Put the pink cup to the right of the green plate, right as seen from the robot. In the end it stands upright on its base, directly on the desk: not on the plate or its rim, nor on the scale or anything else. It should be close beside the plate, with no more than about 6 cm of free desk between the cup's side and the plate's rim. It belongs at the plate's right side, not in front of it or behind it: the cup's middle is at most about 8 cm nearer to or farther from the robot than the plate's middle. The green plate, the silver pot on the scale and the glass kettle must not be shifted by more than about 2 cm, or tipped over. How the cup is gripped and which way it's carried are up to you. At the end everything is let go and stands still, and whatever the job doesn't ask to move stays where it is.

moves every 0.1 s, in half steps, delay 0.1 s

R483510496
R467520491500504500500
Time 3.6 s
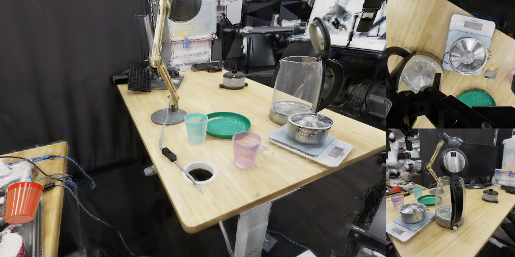C529 R599518384497600505438502421089e657429277

R428544481497508499500
R392564471497512499500
R361584462496514500500
R345596459496516500500
R338604460496518500500
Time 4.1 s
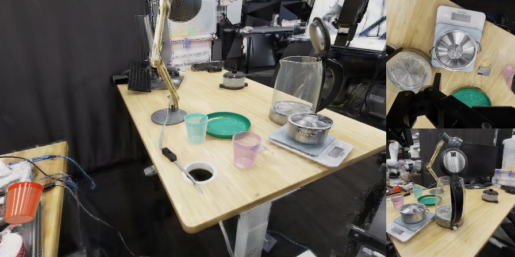C529 R585527380498600505435502424089e652426282

R338606460493520498500
R342610463493520498500
R341610467493520498500
R347616471493520498500
R352624474493520498500
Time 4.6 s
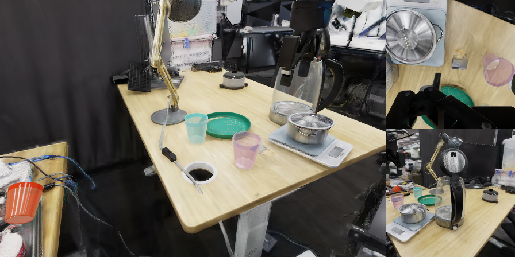C529 R557546371499600503428501430089e635423298

R374622480493518498500
R395618485495514498500
R424596493496510500500
R446576499498508501500
R467544504498506501500
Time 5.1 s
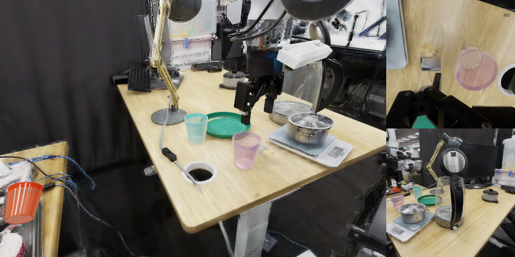C529 R538566366500600500423501436089e614426312

R480520504
R486504503
R490498502
R492496501
R495498498
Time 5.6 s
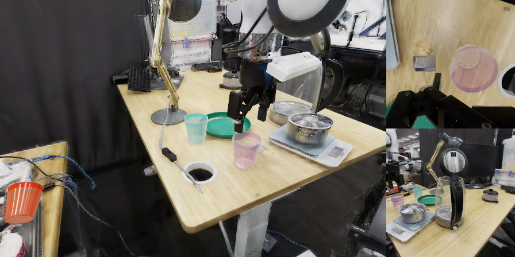C529 R536571367500600500423500436089e609429316

R495498498
R497500497
hold
hold
hold
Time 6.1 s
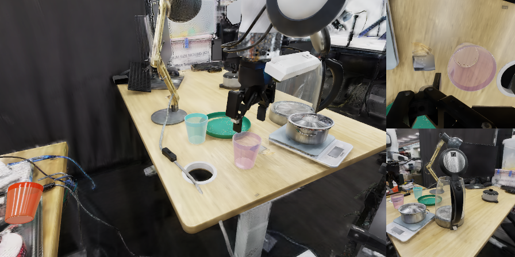C529 R535570366500600500422500437089e609429316

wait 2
R497512503
R496524506
R494544507
R495560508
R497568508
R497568508
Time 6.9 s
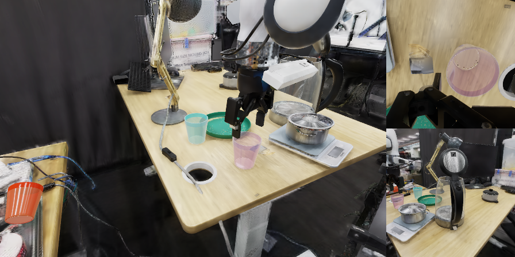C529 R535574366500600499422500438089e607430318

R497556508
R497542508
R497526510
R499516509
R499508509
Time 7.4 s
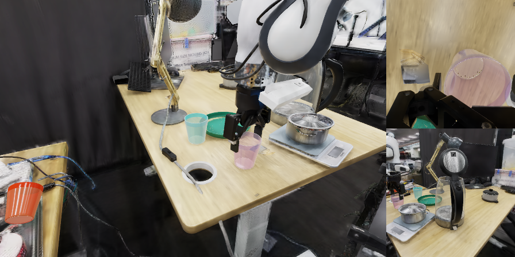C529 R534585366500600498422499438089e600434323

R501504508
R500504506503498501460
R500504506503498501460
R502504506502498499460
R502504506502498499460
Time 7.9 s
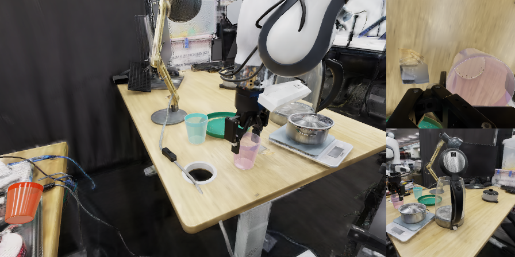C529 R534585367500600499422499438076e600435323

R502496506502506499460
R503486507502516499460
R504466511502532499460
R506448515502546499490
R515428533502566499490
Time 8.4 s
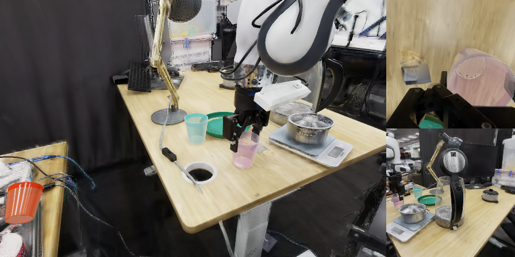C529 R533584368499600499416499446075e600434323

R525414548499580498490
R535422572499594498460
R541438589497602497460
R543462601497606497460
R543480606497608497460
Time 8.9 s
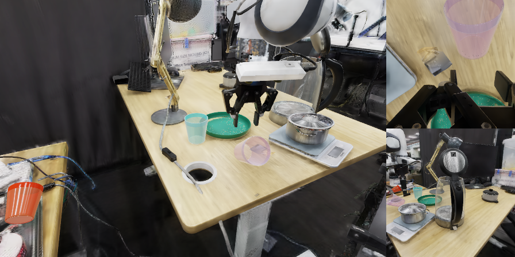C529 R536573381499600501400499498050e605432321

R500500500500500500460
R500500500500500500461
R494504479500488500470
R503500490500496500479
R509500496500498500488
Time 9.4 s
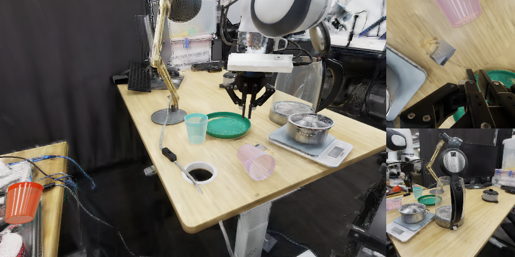C529 R538571387498600501402498520008e605432322

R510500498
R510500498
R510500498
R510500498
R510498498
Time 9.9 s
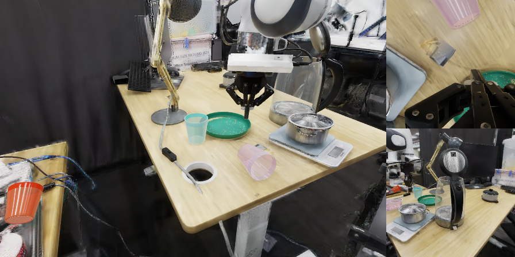C529 R538571387498600501402498520000e605432322

R509498501
R505496502
R505494502
R503494501
R502496499
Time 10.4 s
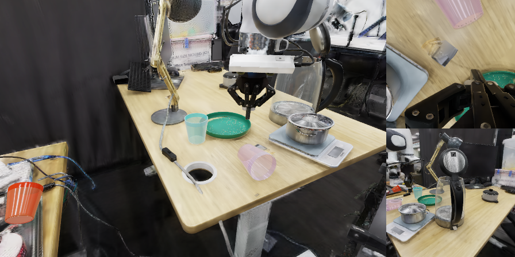C529 R539572387499600501402498519000e605432322

hold
hold
hold
hold
hold
R500500489504496500540
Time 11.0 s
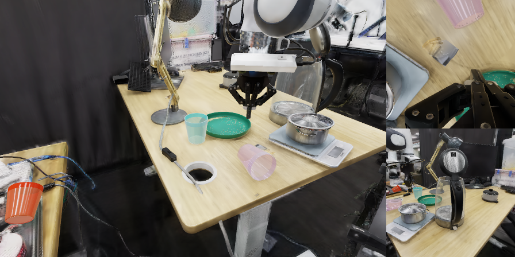C529 R539571387498600501402498519000e606431321

R500500478508492499540
R505500453517484500540
R507498431523478500540
R512496399532472500540
R515494383539468500540
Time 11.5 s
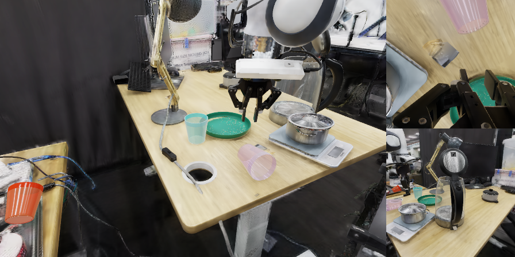C529 R539572382498599510400497509033e607430319

R516492402529476502540
R518490397531474503540
R519488394536472503534
R518496392540468504526
R516502387541468506517
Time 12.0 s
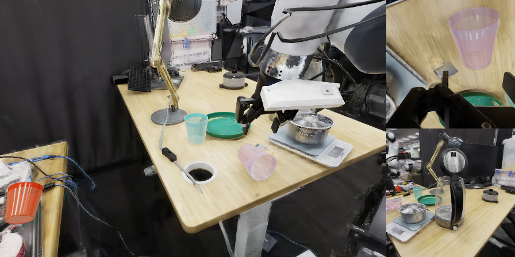C529 R541572364495595529401498487076e613426311

R512516403539470506509
R508524426534474506500
R501526463526486505500
R493522492517496504500
R488516509511502502500
